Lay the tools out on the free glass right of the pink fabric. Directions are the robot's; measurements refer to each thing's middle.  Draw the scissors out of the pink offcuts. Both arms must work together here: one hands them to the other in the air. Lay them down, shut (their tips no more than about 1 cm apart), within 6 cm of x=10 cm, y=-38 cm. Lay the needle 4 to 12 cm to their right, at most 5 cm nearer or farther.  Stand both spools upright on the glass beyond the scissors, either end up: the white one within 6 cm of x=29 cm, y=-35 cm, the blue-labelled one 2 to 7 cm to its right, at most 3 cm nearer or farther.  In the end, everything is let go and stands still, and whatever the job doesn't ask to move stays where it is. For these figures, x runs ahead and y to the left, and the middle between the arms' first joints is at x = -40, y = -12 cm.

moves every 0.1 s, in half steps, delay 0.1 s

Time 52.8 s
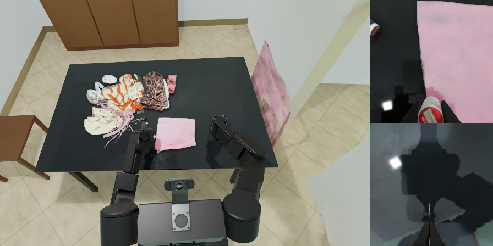C556 R542793420500600496593499463000e577723361 L443776420532575558595473484019e409764319

R534458498506468501500 L519492528504496461500
R534464494506466501500 L521494528502498462500
R536470494506468501500 L523492528502498462500
R537474492506468501500e547456485 L521490530502498462500
R537480492504468502500e543456485 L523492528502498462500
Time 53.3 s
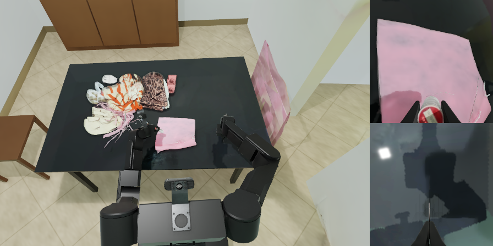C556 R552790417500600497599500489000e589717357 L452772426556557560579442481019e416765321

R542478493504466498500 L521496528502498462500
R538480498506470499500 L523496528502498462500
R536484494506470499500 L521496528502498462500
R534488494506472499500 L523494528502498462500
R530494495504476500500 L523498528500498462500
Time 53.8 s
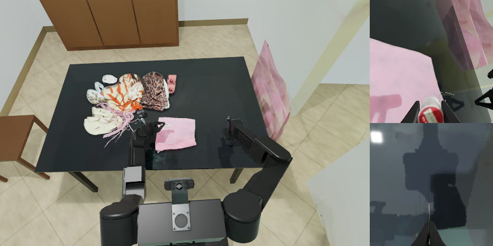C556 R561791413500600497599500516000e597712352 L460769432573531561554419478019e423764325

R518500498504482502500 L525498527499498460500
R514506500504490500500e506486499 L525498527500498462500
R512508501e500488504 L523500526500500464500e511482527
R513502505 L519502522499500470500e505482528
R506492513 L512510517498500480500
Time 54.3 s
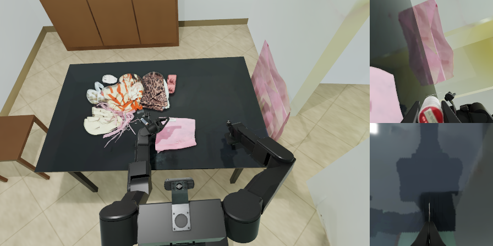C556 R565796410502600498596499528000e599712351 L467765438578502562522406475019e429762331

R502488514 L509506509499500488500
R497486512 L511504509497500488500
R495486513 L505496509500500486500
R493488513 L506494513500498486500
R495490511 L506498513500498486500
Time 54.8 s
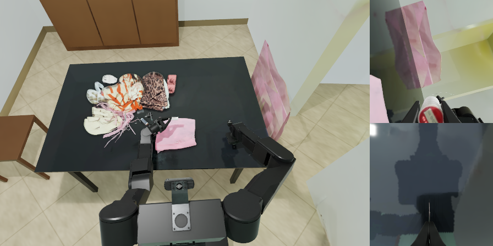C556 R566796411502600498596499527000e599712351 L471766441579492561511404475019e430759335

R495490509 L507498511500500484500e498482520
R495490509 L505502509499500488500
R495490509 L502508504
R495490507 L494508501
R495490507 L494504501
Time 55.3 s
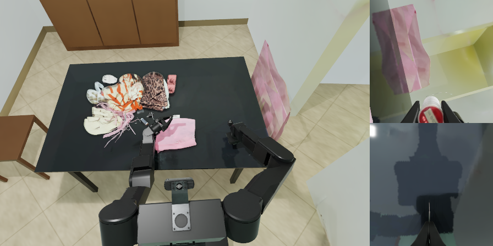C556 R567796412502600499596498526000e599712351 L473765442577484561501403474019e431756338

R495490507 L492500501
R493490507 L492500501
R494490505 L494500501
R496494502 L496500502
R496496502
R496496504
R498496504 L496500500
R498496502
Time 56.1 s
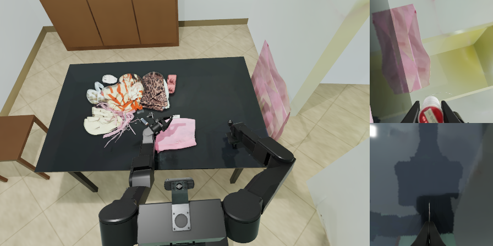C556 R567796412502600499596499526000e599712351 L473765443578484561501403474019e431756338

hold
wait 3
R500500500500500500516
R500500500500498500516
R500498500500500500511
hold
